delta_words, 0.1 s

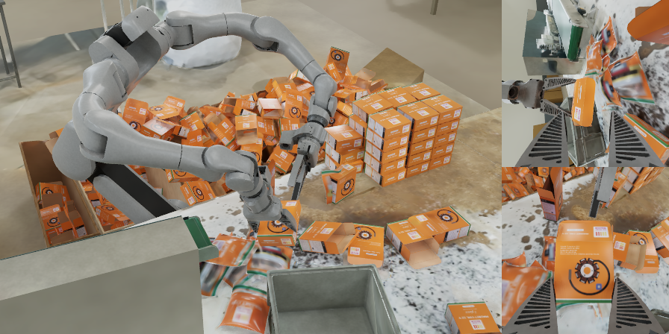R 70 1107 1309, 28 88 39, 95 -21 -21, 105. L 130 1085 1463, -32 42 -85, 17 91 38, 80. Camera 1270, 0 56 83, 100 0 0

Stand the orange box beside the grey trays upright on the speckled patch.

R right 2 away 8 ccw 6 tipright 1 close 4 L right 0 open 1
